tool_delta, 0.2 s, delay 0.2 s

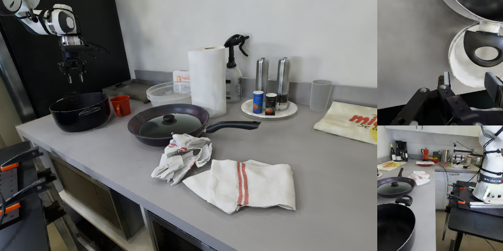R -606 238 1124, -8 99 -10, -69 -13 -71, 50. Camera 398, -4 44 90, 100 9 0

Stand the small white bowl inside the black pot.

R474499527500502501495
